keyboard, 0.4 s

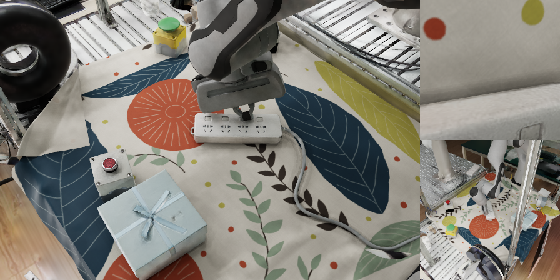R 98 667 594, 30 89 -34, 95 -32 0, 0. Camera 712, 1 79 61, 100 -2 0

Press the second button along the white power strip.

> a1 r5
